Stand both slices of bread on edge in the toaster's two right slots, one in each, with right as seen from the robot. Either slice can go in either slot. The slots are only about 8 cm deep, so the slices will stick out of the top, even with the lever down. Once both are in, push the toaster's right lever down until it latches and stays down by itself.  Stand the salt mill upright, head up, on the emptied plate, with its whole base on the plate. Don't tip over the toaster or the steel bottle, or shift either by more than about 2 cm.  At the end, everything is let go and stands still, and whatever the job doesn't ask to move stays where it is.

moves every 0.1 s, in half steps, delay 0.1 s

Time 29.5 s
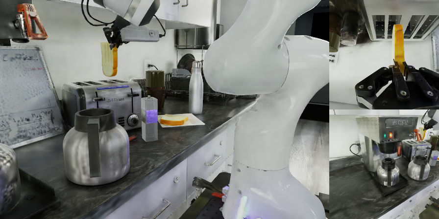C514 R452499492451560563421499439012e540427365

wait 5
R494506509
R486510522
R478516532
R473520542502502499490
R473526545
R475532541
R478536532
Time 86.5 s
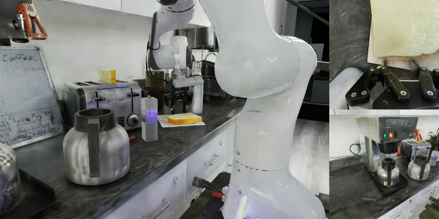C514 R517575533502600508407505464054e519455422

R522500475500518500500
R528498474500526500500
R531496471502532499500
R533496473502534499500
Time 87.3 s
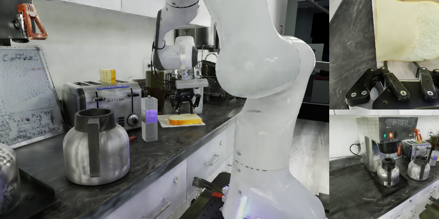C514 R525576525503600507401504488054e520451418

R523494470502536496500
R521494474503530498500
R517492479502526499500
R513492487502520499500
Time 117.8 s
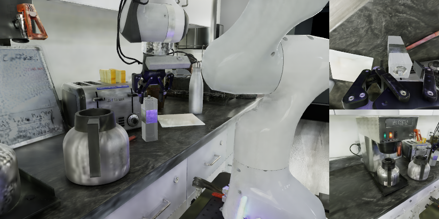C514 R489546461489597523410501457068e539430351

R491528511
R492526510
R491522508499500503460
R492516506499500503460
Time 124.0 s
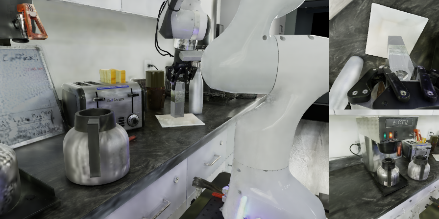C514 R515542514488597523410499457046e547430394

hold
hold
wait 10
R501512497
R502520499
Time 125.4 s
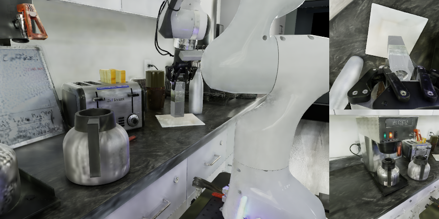C514 R515542513489597523410500457046e547430394

R500526500
R499526506
R497524509
R497524514
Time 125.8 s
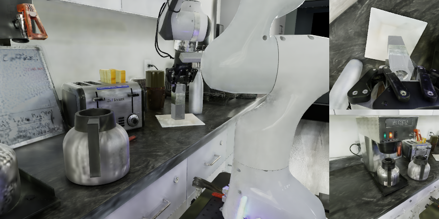C514 R516545511489597522409499458046e547430394

R497526517
R498530518
R496526519
R495520518
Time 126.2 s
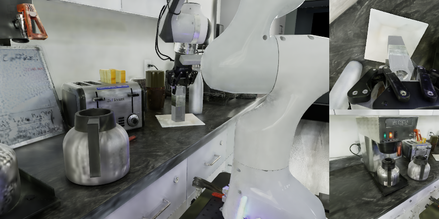C514 R516547511489597522409499458046e547430395

R495514518
R495510518
R495510518
R495510518
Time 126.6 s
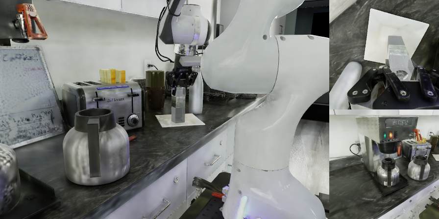C514 R516548511489597522409499458046e547431395

R496510515
R498510511
R499508506
R499508503
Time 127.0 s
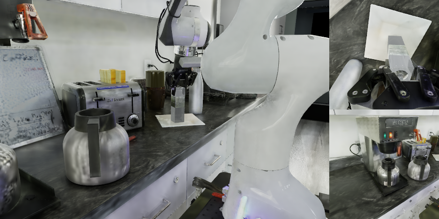C514 R515548513489596524410500457046e547431396

R499508503
R498508501
R498508501497500499526
R498508501497500499526
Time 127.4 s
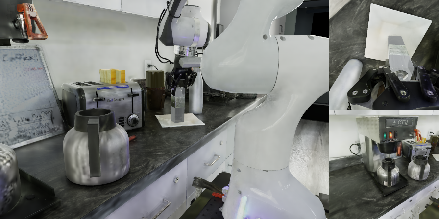C514 R515548513489596524410500457046e547431397

R498508501497500499526
R499504503498500501519
R501496504500500500510
R499490503
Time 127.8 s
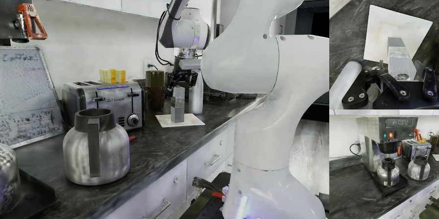C514 R515550513489597523409500458071e548432398

R498490501
R499492498
R502496496
R501496494
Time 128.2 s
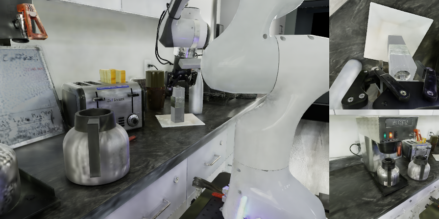C514 R515549514489597524409500457072e548432398

R503498493
R503498493
R503498493
R507460486
R510424476
R508398466501498502500
R501386458503496505500
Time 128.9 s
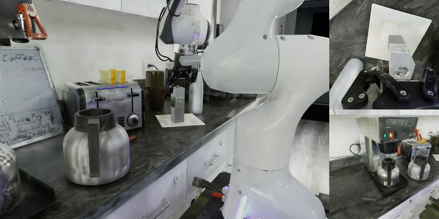C514 R516542513490597524409501458072e547430393

R473414446511486512487
R449448435515478519487
R455482441513480515490
R451502442518478517488
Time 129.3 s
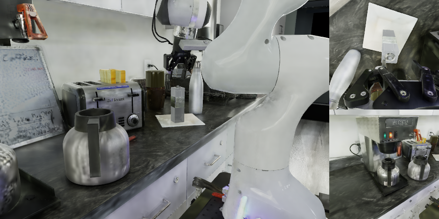C514 R510530506482594528413497451059e546428381

R446508445522476519489
R451510453521480517489
R449508450524478518482
R444506449527476518488
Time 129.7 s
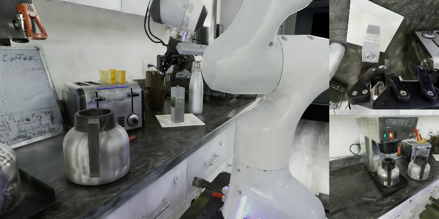C514 R501531500471590532418494443047e545427375

R454504454525480515490
R452506450526480516488
R448504448528478517488
R458504456525480515490
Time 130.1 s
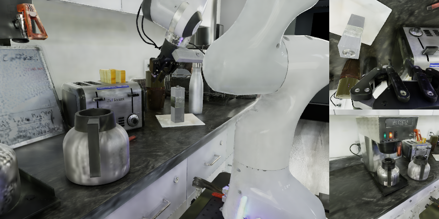C514 R489531493456581538428492432024e546427371

R457506454526480514488
R459506458525480512488
R460506459525482512491
R478506471519488507500
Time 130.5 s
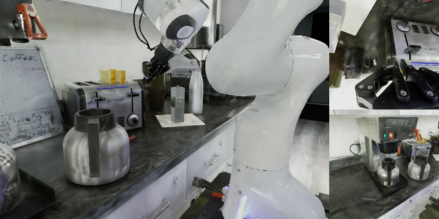C514 R480531486444572540437494423012e547427369

R486506476515492504488
R491506480514492503488
R491506480512492504488
R491506480512494504495
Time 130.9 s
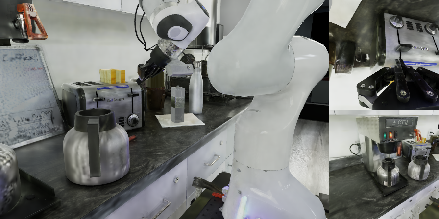C514 R476531483439568541440496420002e548427369

R492506481511494505500
R493506483509494503500
R493506483508494504500
R495506482508494504500
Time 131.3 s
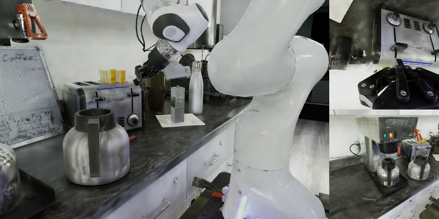C514 R473531481436564542444498417000e548427369

R495506482508494504500
R500508486507496503500
R505508489
R508506490
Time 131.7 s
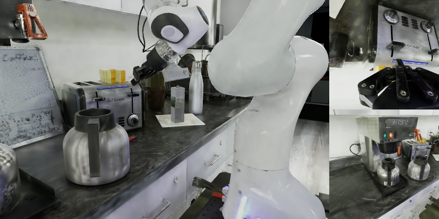C514 R471531480434562542446499416000e548427369

R509506492
R509506492
R509506492
R507504496
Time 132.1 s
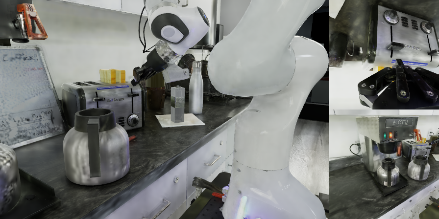C514 R471532479434562542446500416000e548427369

R505502497
hold
hold
hold
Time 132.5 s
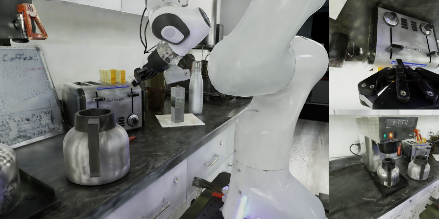C514 R472532479434561543446500416000e548427368

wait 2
R499508503
R499516506
R499524506
R498530508
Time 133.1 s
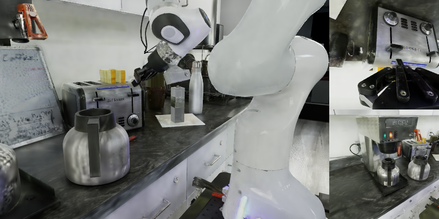C514 R472532478433561543446500416000e548427368

R500536510
R499538513
R499536513
R497536514
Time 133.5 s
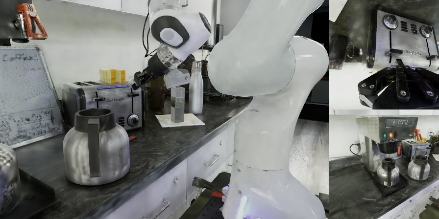C514 R472536478433561543446500416000e547427370

R496536515
R496536515
R495536518
R495536518
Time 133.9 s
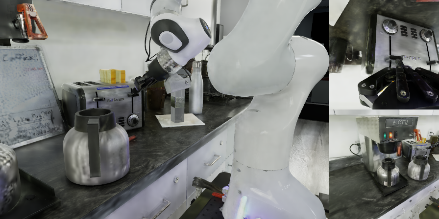C514 R472540478433561543446500416000e546427372

R495538518
R495540518
R496544519
R495546521
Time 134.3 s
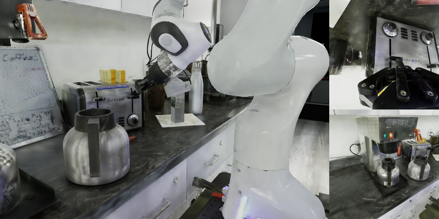C514 R472542478433560543446500416000e545427374

R495548521
R495548521
R495548521
R495548521
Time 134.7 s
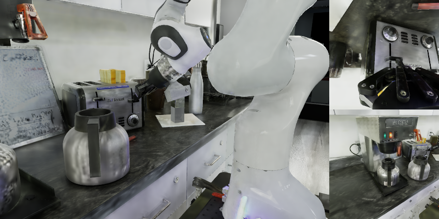C514 R472546478433560543446500416000e544427377

R495546521
R495546521
R495548521
R493552522
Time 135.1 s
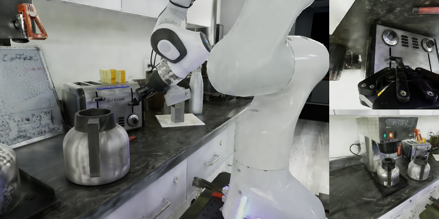C514 R472548478433560544446501416000e543428379

R493554522
R493556522495502496500
R493558522495502496500
R493558522495502496500
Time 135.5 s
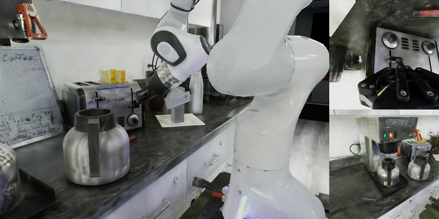C514 R472551478433560544446501416000e542428381

R493558522495500496500
R493552522495500496500
R493544522495500496500
R493538522
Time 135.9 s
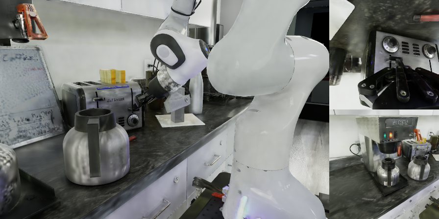C514 R472554478433560544446501416000e541428384

R493532522
R493528522
R493528522
R493526522
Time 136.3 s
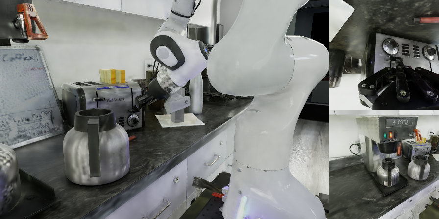C514 R472555478434561544446501416000e541428384

R493526522
R498488516
R503450508
R508408502496500498518
R512372497497502499518
R515352487498502497538
R519344475498504497528
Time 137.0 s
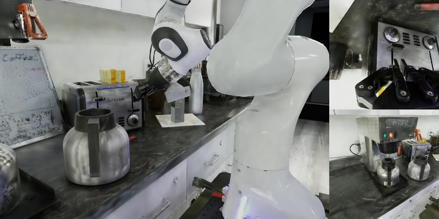C514 R472541479432560542447500415020e545427375

R517390472498504497519
R516436477498504497511
R515482483
R513506491497504495500
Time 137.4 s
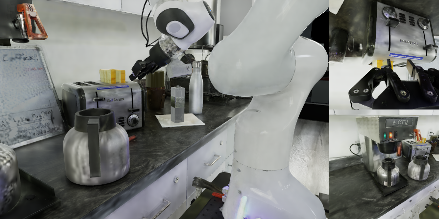C514 R473526477432559543446500416040e552427362

R511512498497504495500
R506510501497502495500
R504504502
R501502504
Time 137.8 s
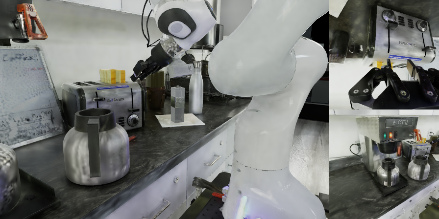C514 R475527475433561543446500416040e553427361

R499502503
R498502504
R498502504
R498502504
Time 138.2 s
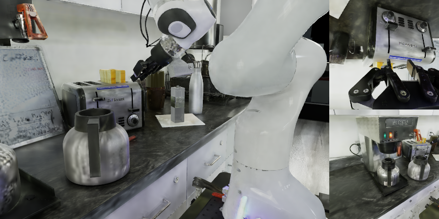C514 R475527475434562543446500416040e553427361

R498500504
R498500504
R498498504
R498498504
R498498504
R499498503
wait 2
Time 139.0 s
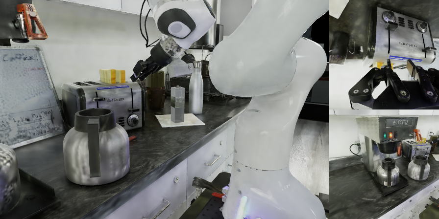C514 R475527476434562543446500416040e553427361

hold
hold
hold
hold
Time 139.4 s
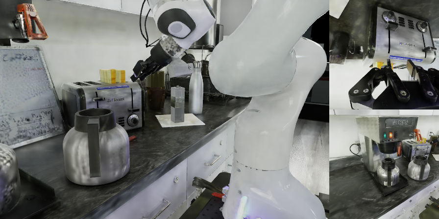C514 R475527476434562543446500416040e553427361

hold
hold
hold
hold
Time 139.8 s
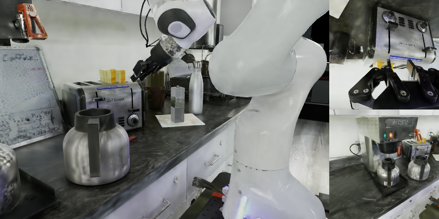C514 R475527476434562543446500416040e553427361

hold
hold
hold
hold
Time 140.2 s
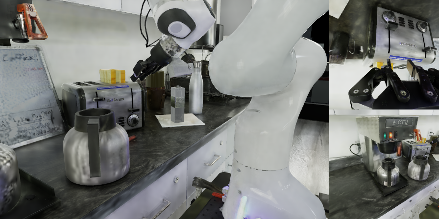C514 R475527476434562543446500416040e553427361

done
